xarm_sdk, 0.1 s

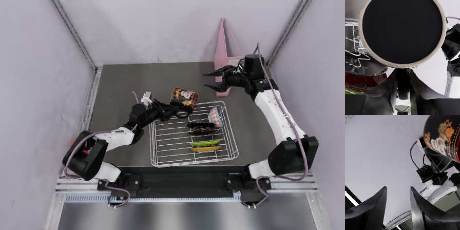R 349 -104 350, 42 84 -35, -57 -5 -82, 37. L 298 27 206, 61 -79 -10, 8 -7 99, 19. Camera -154 16 964, 48 3 -88, 0 -100 -3
right.set_servo_cartesian([348.6, -103.9, 349.9, -113.3, 27.1, -38.0])
right.set_gripper_position(359)
left.set_servo_cartesian([297.8, 27.2, 206.1, 95.8, 1.1, 37.7])
left.set_gripper_position(182)

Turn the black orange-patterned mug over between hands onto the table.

right.set_servo_cartesian([348.5, -104.9, 349.3, -113.5, 26.9, -38.2])
right.set_gripper_position(354)
left.set_servo_cartesian([294.4, 25.9, 247.6, 88.1, -1.2, 36.4])
left.set_gripper_position(0)
